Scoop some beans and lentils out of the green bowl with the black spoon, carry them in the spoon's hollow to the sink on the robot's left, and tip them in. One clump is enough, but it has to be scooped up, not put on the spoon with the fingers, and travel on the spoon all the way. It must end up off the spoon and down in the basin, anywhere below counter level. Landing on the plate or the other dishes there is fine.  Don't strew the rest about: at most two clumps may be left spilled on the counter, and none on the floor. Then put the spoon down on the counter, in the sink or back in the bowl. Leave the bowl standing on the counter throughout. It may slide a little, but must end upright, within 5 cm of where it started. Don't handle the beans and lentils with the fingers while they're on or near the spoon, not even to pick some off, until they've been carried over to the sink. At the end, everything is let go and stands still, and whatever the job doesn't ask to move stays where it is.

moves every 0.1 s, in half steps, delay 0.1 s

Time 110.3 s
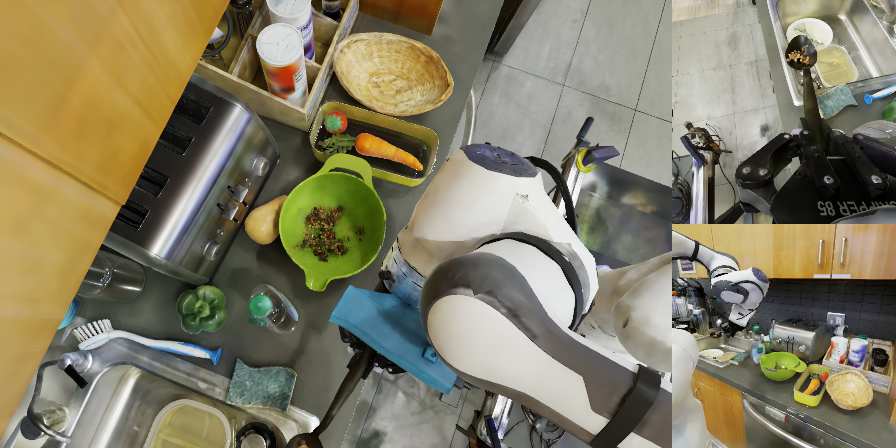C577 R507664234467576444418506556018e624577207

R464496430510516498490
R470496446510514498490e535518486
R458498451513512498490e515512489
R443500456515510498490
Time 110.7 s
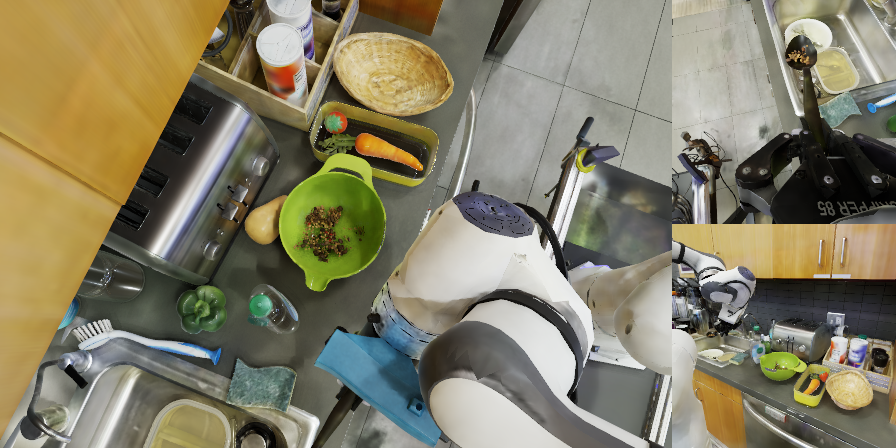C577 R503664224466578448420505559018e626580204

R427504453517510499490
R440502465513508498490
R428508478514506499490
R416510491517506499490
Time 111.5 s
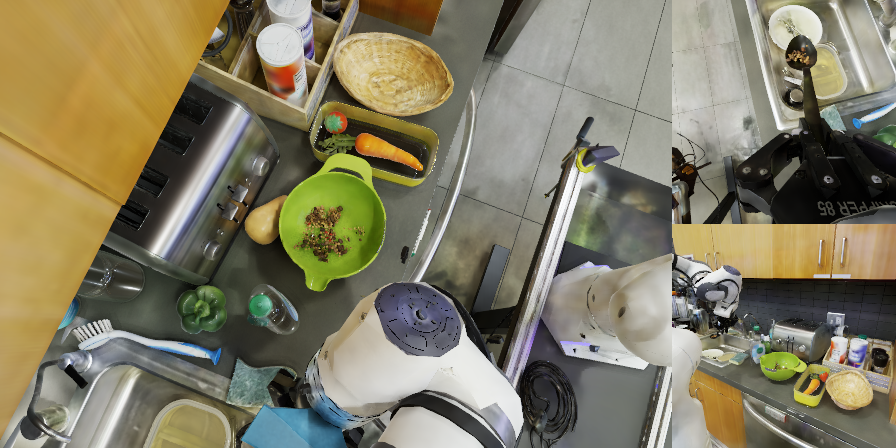C577 R484669217466586462420495559018e614583200

R404516510525498496490
R423510508518500498490
R418510504524500497490
R415512501528500499490
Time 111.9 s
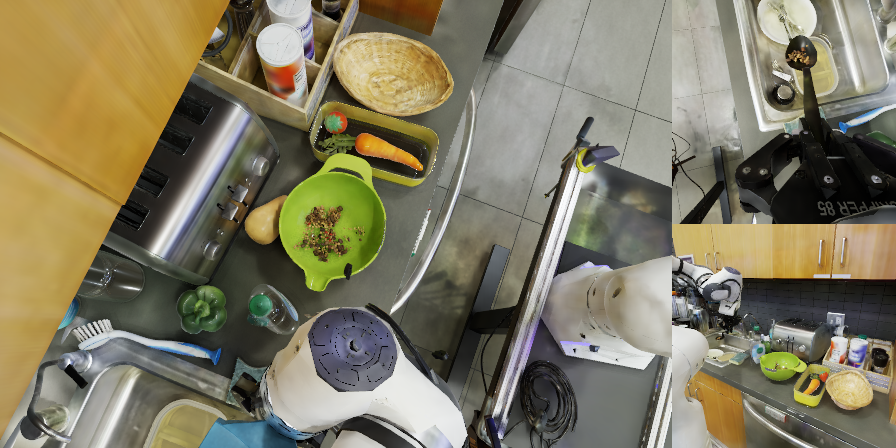C577 R473672218469590469418491556018e603585199

R416512500533500500490
R426514492543502501490
R437514486551504503490
R452512476558506504490
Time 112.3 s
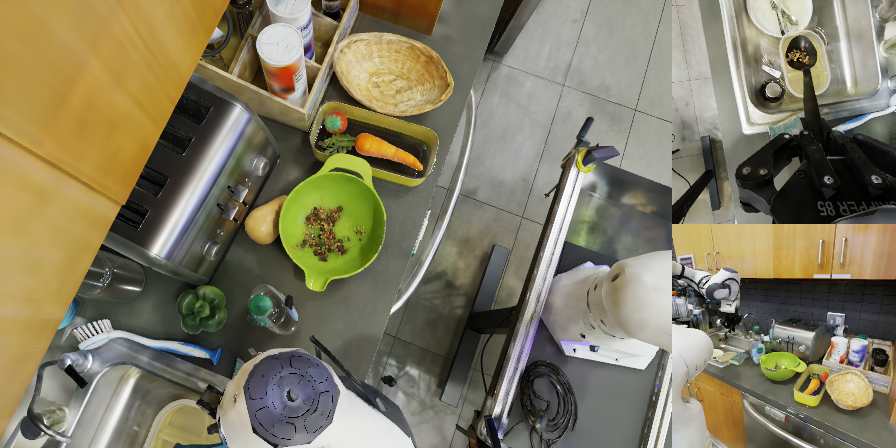C577 R464674216472594481416485552018e597590197

R460512469563506505490
R465510471566506508490
R466508472566506511490
R469504472564506512490
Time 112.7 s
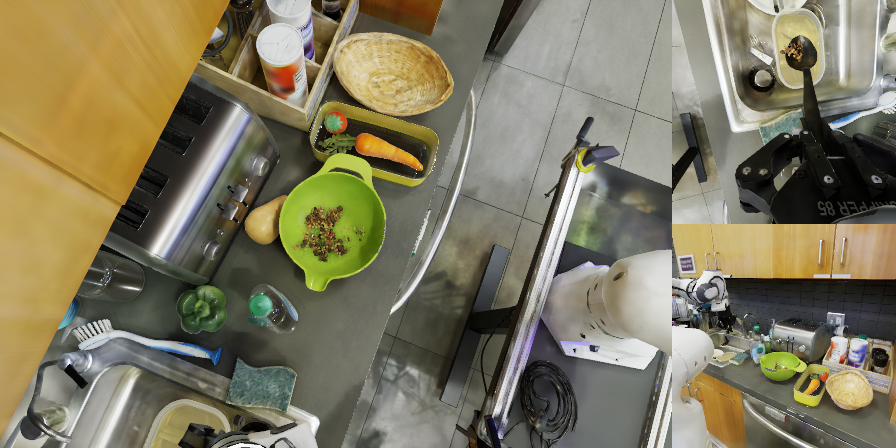C577 R460678209472596506415473545018e596602189

R469500469564506512490
R470498470562504512490
R474494472556504510490
R478492477547504510490
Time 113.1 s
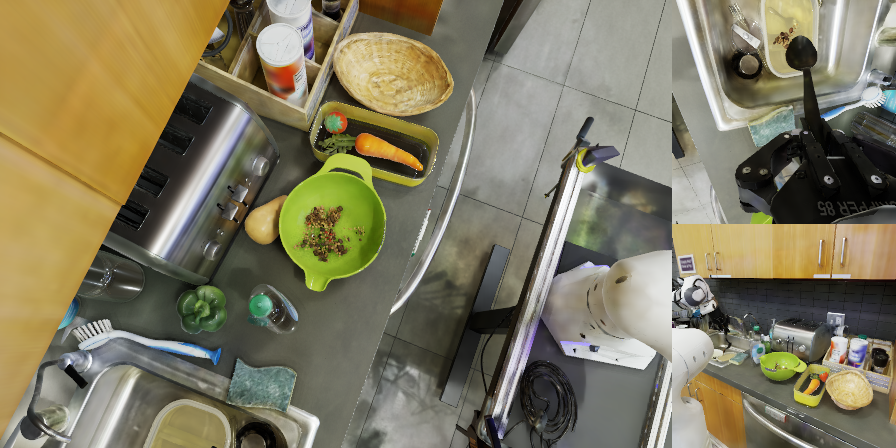C577 R457680204470590532416459536018e597615183

R479488481540504509490
R478484486534504510490
R478480488530504508490
R480478490527504509490
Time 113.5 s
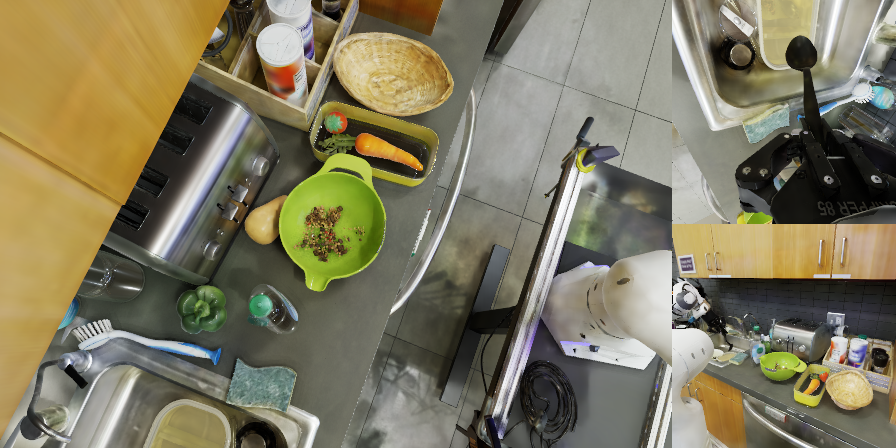C577 R456682201469583546416453529018e597624180

R481476488527504509490
R482476484526502510490e489522498
R485474487522502509490e493514499
R488476489513502509490
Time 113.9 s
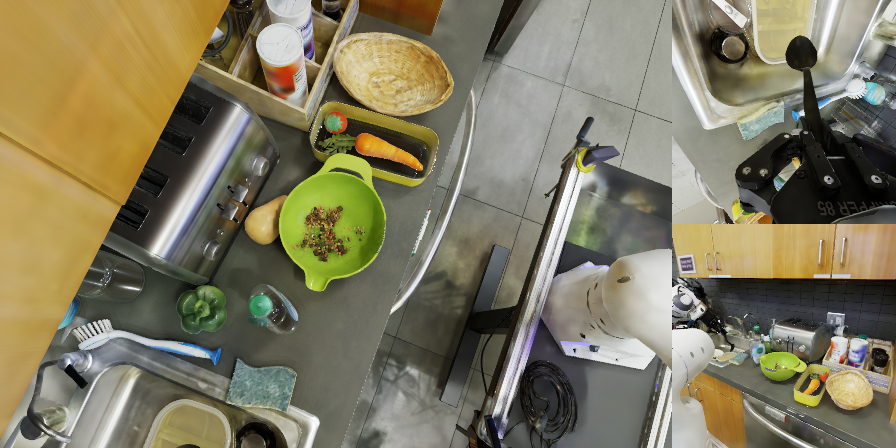C577 R455682200468578554417449524018e595628180

R491480492507502507490
R493480496505502507490
R493480496505502507490
R494480495505502507490
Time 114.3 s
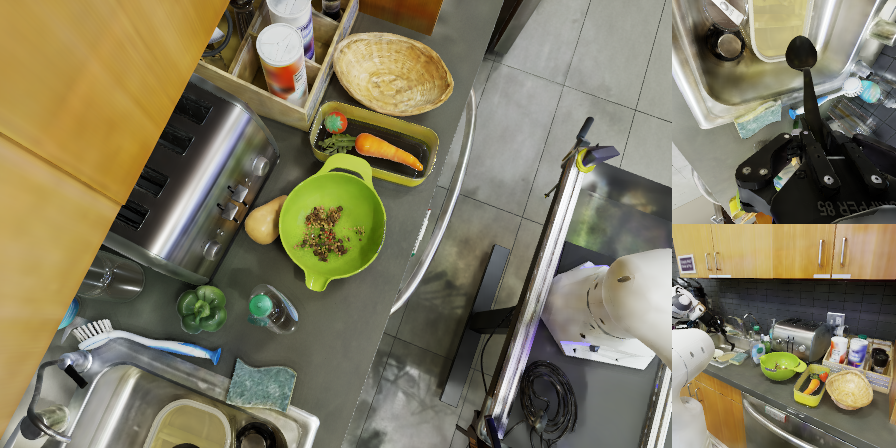C577 R454682200468576556417449523018e595629180

R495482493503502506490
R497486494
R497490497
R500494500
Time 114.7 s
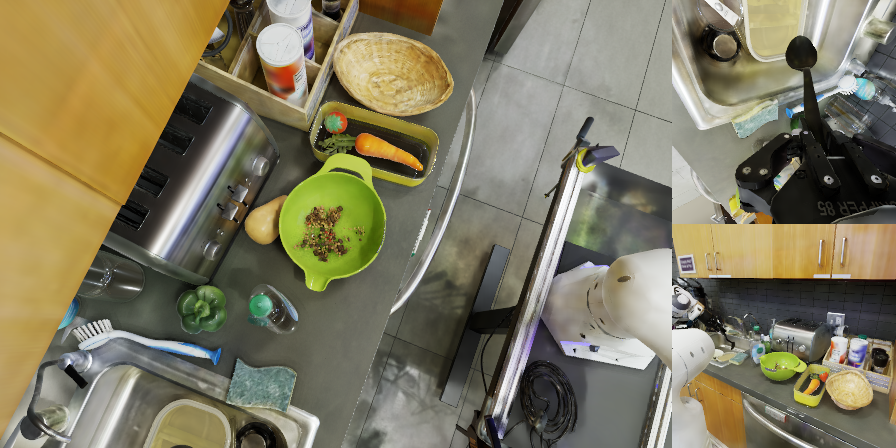C577 R454680199466575557419446523018e595628180

hold
hold
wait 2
R519492515493500496490
R537482528483502492490
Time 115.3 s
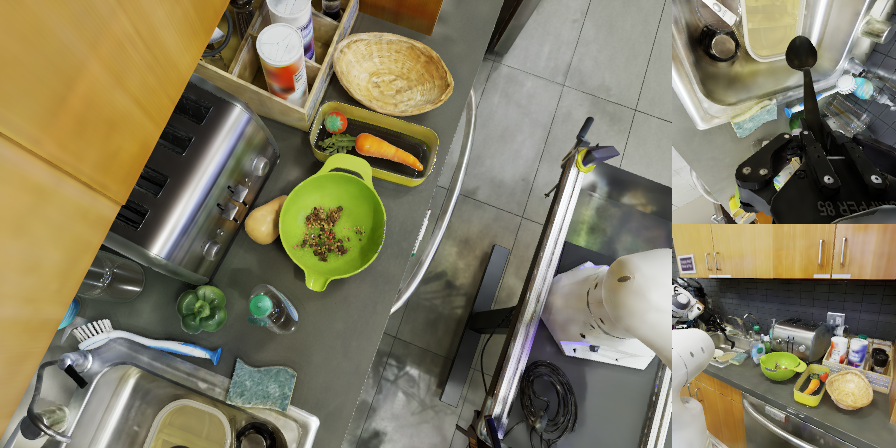C577 R453679199466575557419446523018e595627180

R557472544473502489490
R577468546462500485490
R584472541459498482490
R591474539455496481490
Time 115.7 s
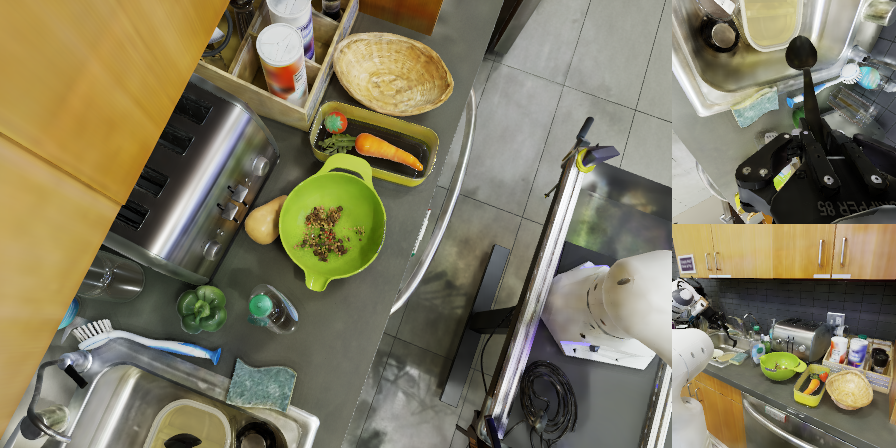C577 R459673207470580552419450531018e599621181

R595480538454496480490
R590484535455494481490
R590484535455494481490
R591484534452494481490
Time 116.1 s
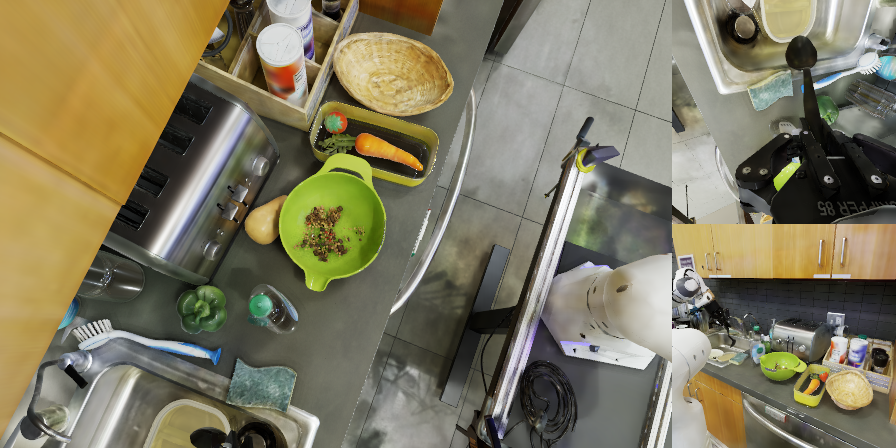C577 R469667215477590538416462540018e605609184

R585486528455494484490
R585486531455494484490
R587486532455494484490
R585486534455496484490
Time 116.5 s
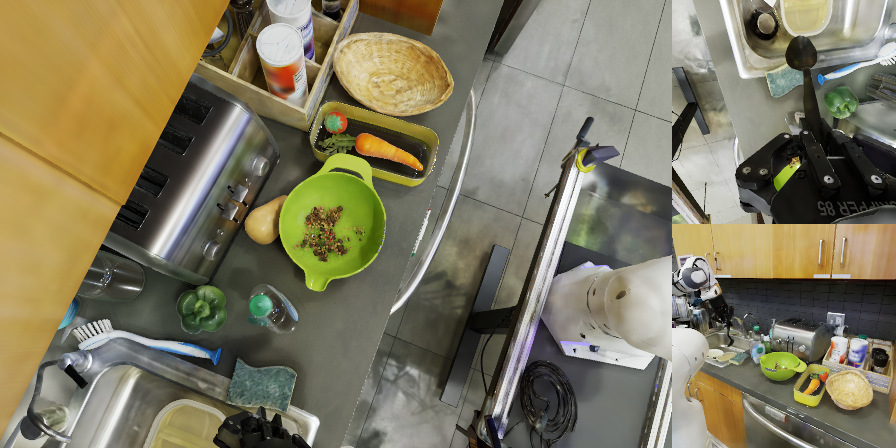C577 R480662223484596522415475546018e609598189

R583488537458496487490
R580490540458496489490
R579492544461494492490
R559502524470494494490
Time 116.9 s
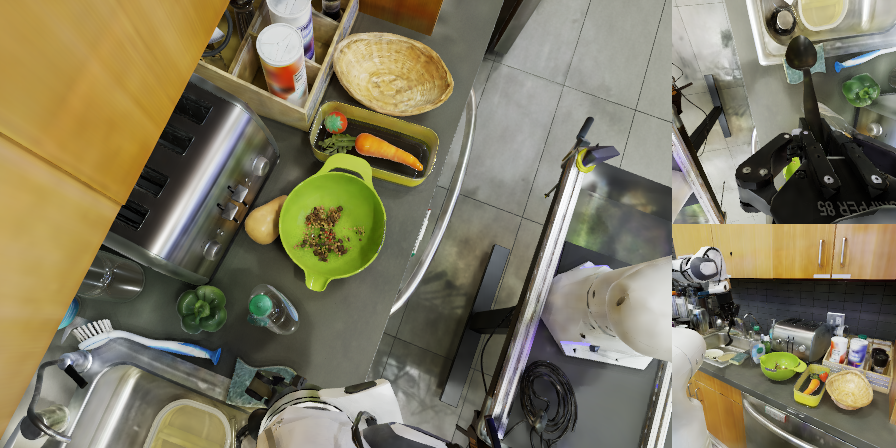C577 R490657233490599507415488551018e613589195

R557504527474494496490
R557506533477494495490e527458538
R563502546477496495490e527462538
R551504536481496497490
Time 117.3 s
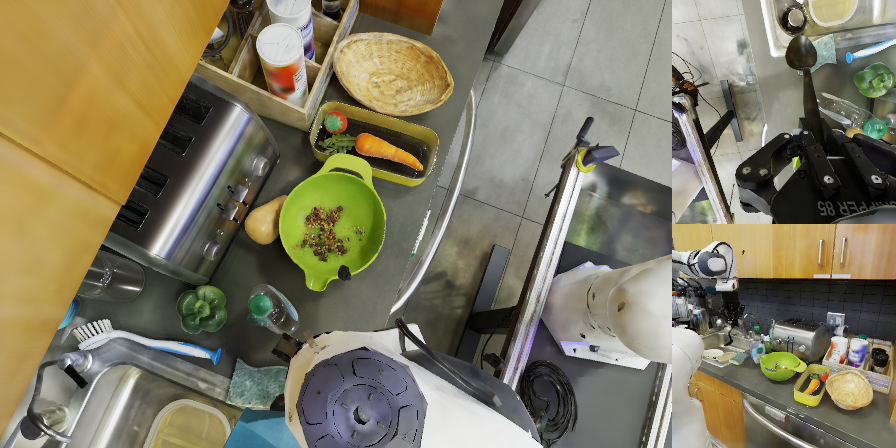C577 R497656240492600498415495553018e615584199

R552506541483494498490
R553508548486494498490
R561508561487494499490
R549510544490494499490
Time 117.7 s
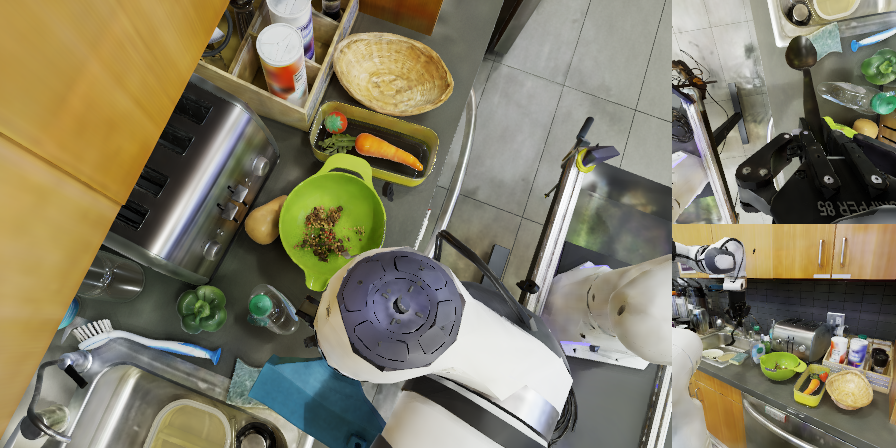C577 R504654248493599491416499554018e617581202

R548512546492496500490
R548514551493496499490
R556514564494496500490
R543514547494494500490
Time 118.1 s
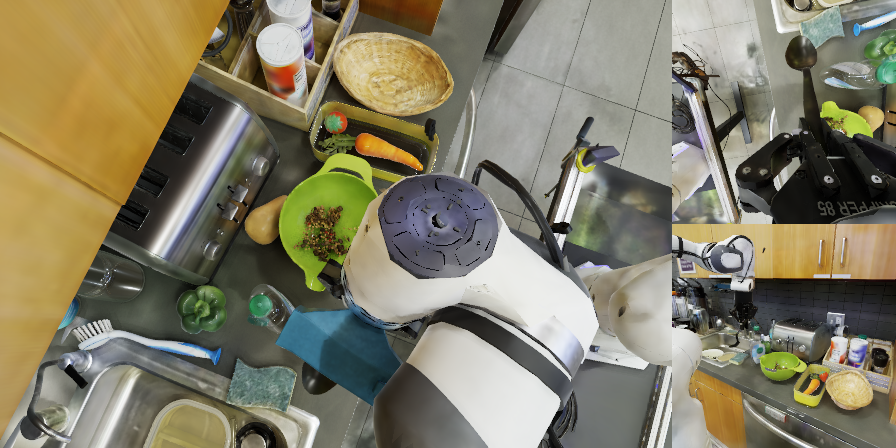C577 R510654258493599489417500555018e618580204

R542516552493496502490
R543516557494498503490
R548518573494500503490
R537516558e502484518
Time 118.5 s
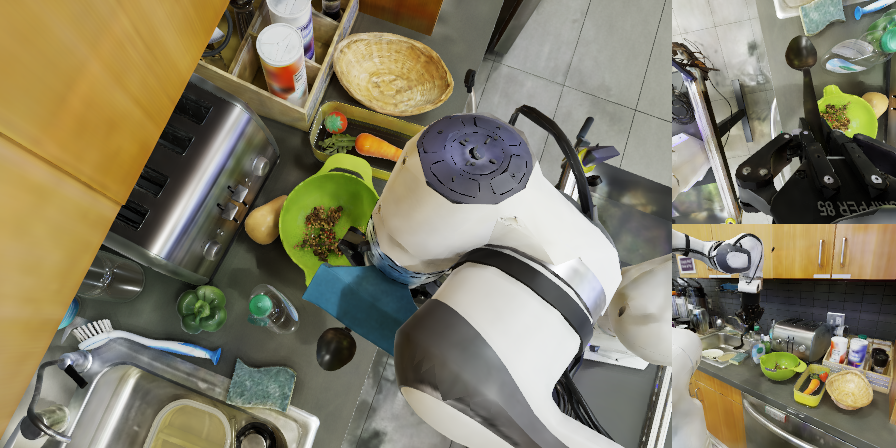C577 R516655266492599487418501557018e618578205

R532520564493504505490e495482523
R526524569493508507490
R527528584493510507490
R520528567495506506490
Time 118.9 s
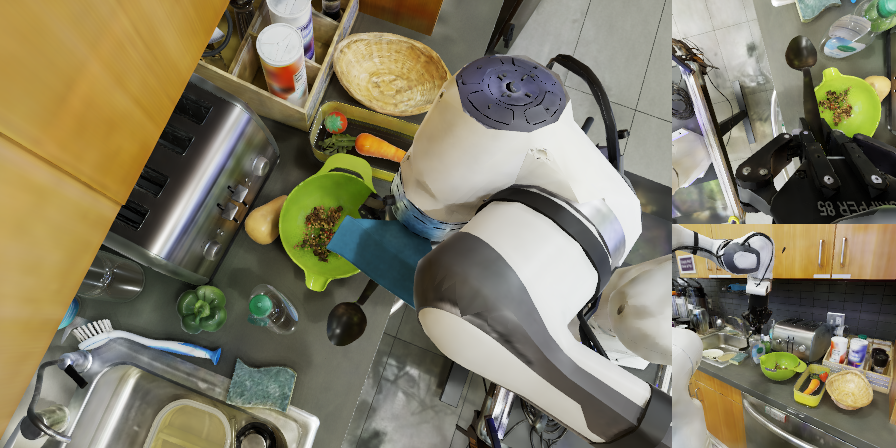C577 R521655276489598484421501561018e617576208

R515532570492512509490
R509536576492518512490
R507538576491520513490
R503544581488526516490
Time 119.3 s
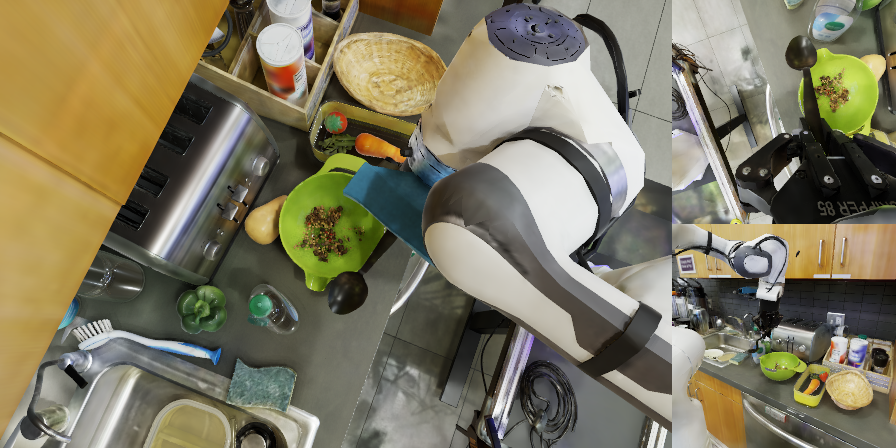C577 R524658287485597482428501569018e613573212

R496548582485532519490
R493540564487526518490
R493550561487526518490
R493558561487526518490
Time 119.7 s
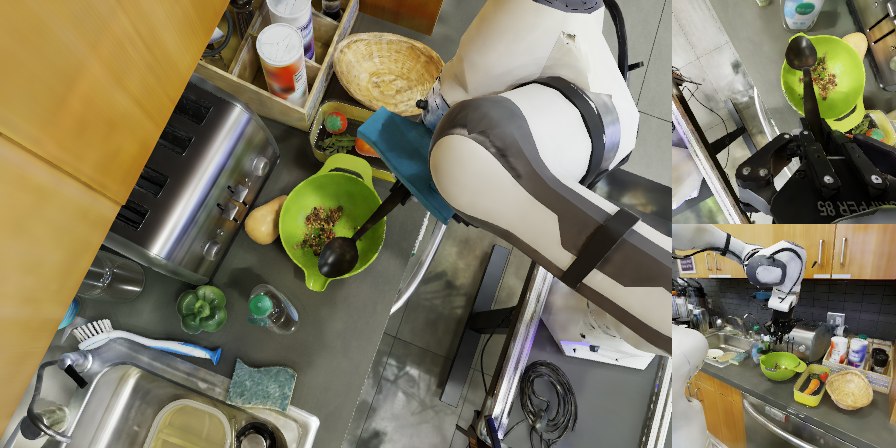C577 R524663298476595479439502579018e608570218

R494556551490522518490
R498574538491518516490e488470570
R500588527492514515490e490470574
R501588517494510513490
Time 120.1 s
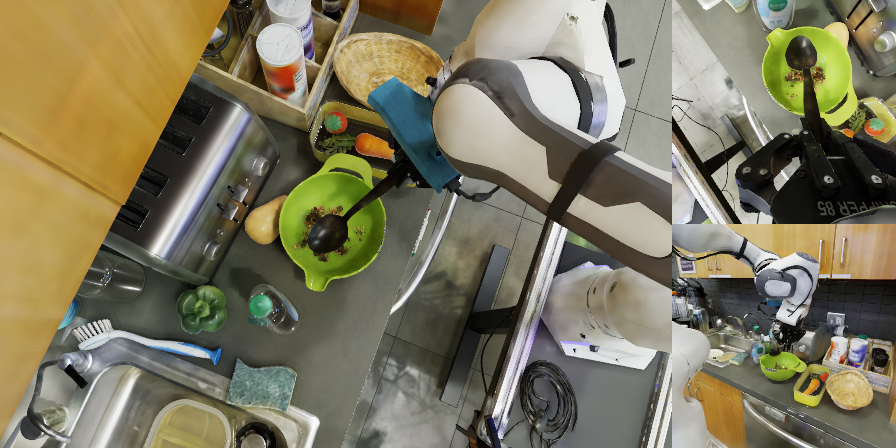C577 R524671306467592478449502586018e605566226

R502596507494508513490
R503600503495506512490
R501600499498502509490
R501596496499500507490
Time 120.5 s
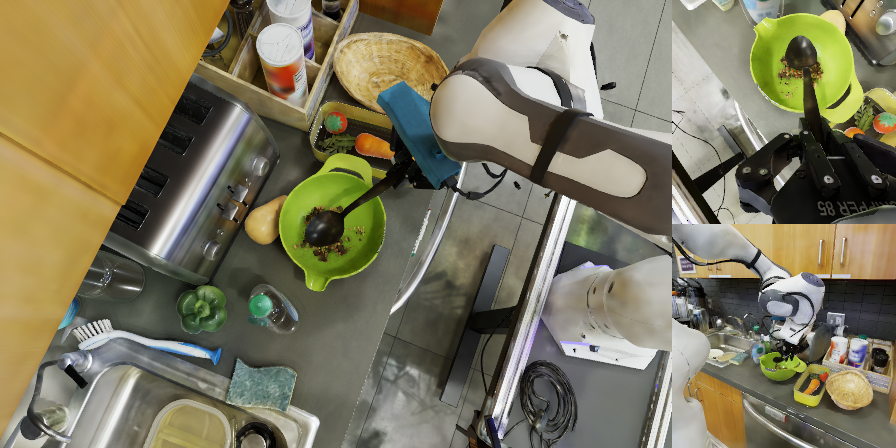C577 R525683308462589476453503588018e604563236

R500578494
R500564494
R500542497
R500528497
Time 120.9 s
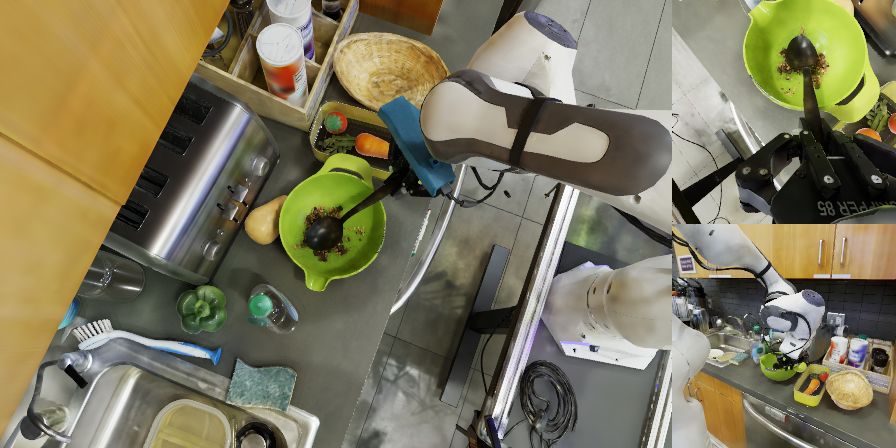C577 R525691307460588475453504588018e602561245

R501518499504498501524
R501514499506498503524
R501514499504498501524
R503512497504500501515
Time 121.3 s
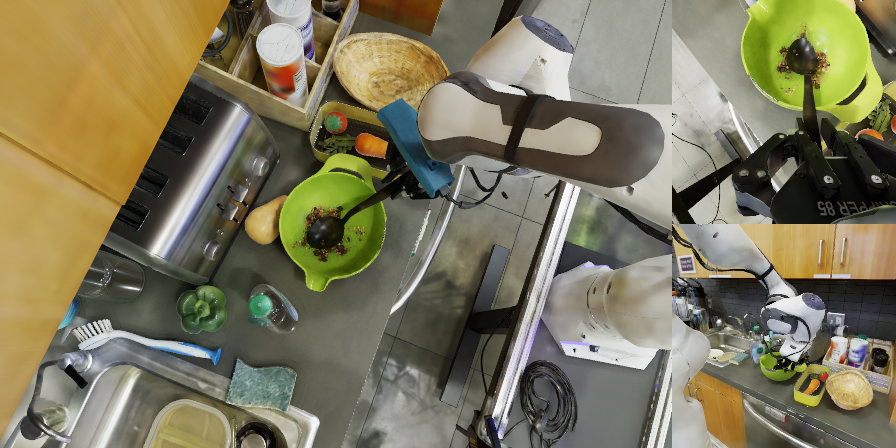C577 R524692307460588476453503588036e602561247

R506510497503500500506
R506506497
R504504498
hold
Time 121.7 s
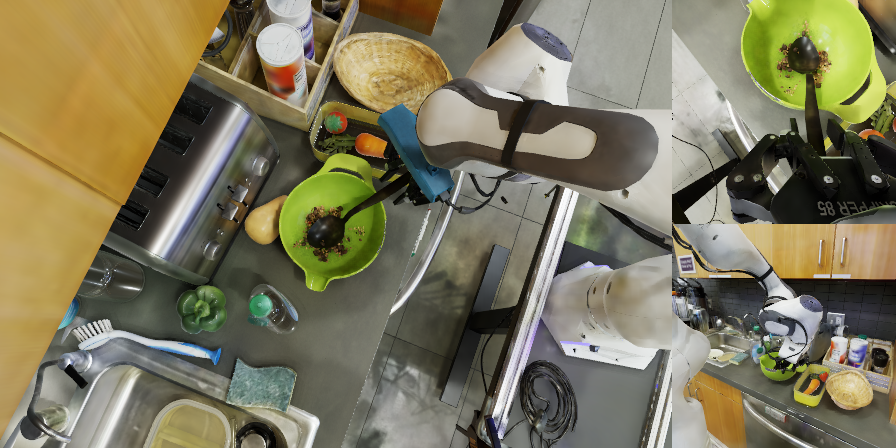C577 R525694307460588476452502588043e601561247

hold
hold
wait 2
R512472508500500500515
R525446514500500500515
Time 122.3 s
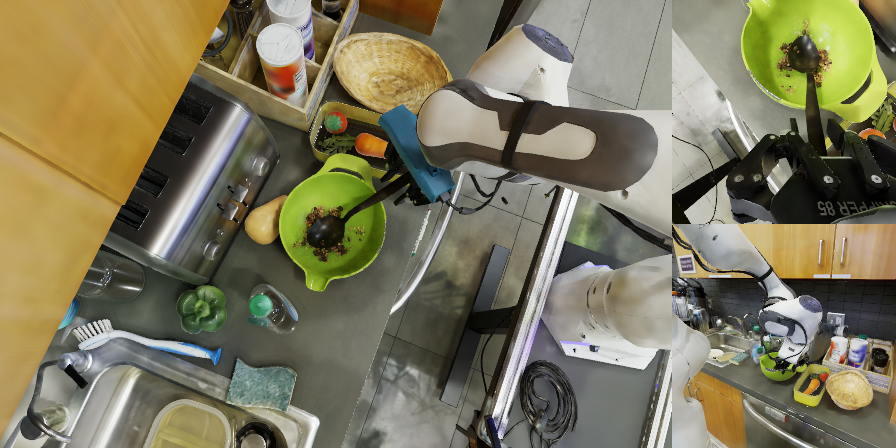C577 R525694307460589477453502588045e602561245

R540402515500500500533
R554368511499500499524
R554366503500500497530
R548376495501502496524
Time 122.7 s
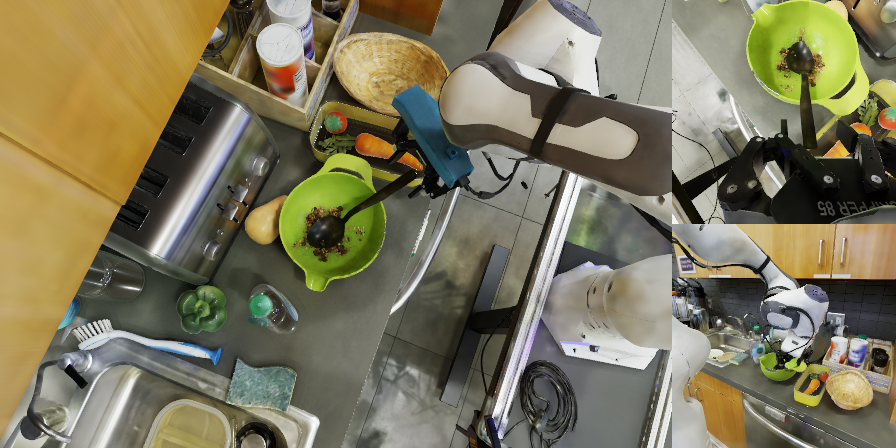C577 R529681310458587476452501588073e604563236

R535416488500502494514
R525452487498502493506
R519478488497502494500
R517490491495502493500
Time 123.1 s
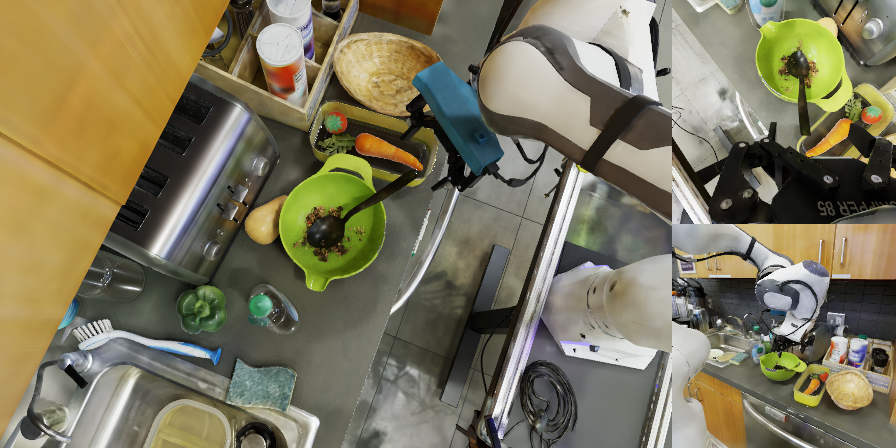C577 R532671310458588478451498587087e607566225

R517494491494502495500
R515494492494502495500
R512494495496502496500
R508494497
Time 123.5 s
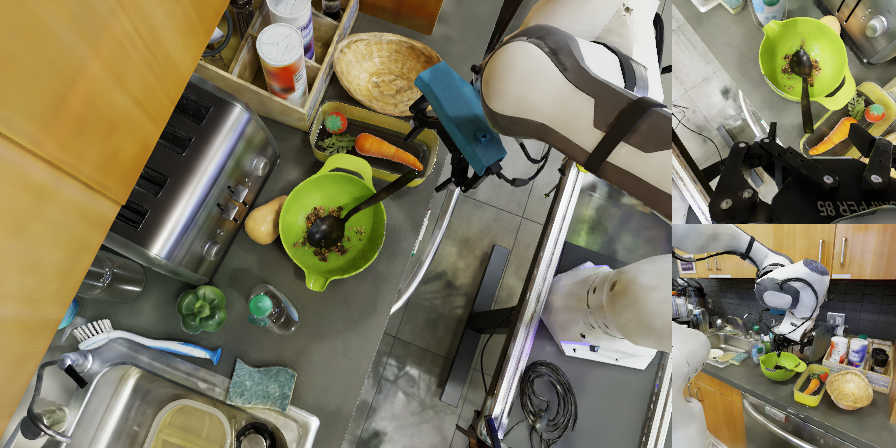C577 R533671309459588476452501588087e608566224

R503496497
R499496499
hold
hold
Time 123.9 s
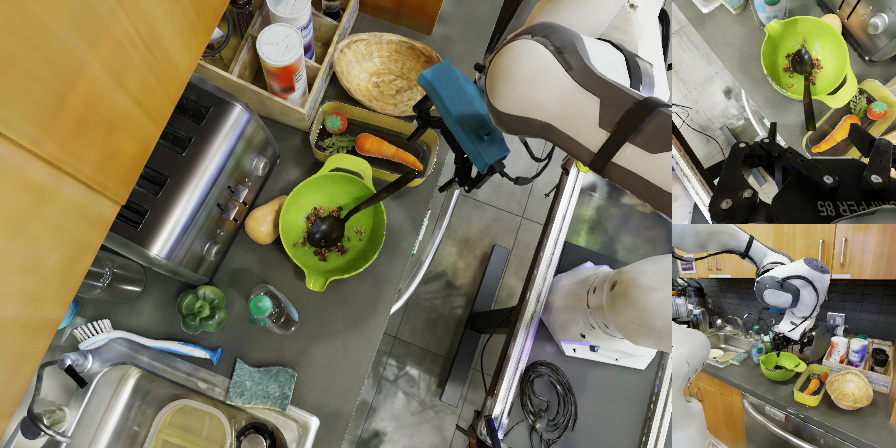C577 R534670309460588476453502588087e608567224

hold
hold
hold
hold
